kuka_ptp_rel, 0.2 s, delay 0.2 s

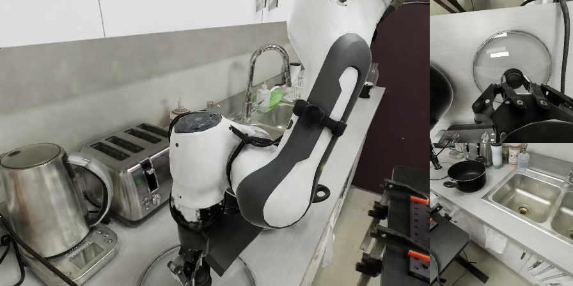R joints 25 44 9 -113 -17 156 53, 489 338 51, 0 0 -100, 12 99 0, 46. Camera 275 620 537, 48 -75 -46, -84 -55 2

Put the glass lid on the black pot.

PTP_REL {A1 -2.32, A2 -5.85, A3 2.01, A4 -2.49, A5 1.38, A6 -3.28, A7 -1.71}
GRIP(5.5)
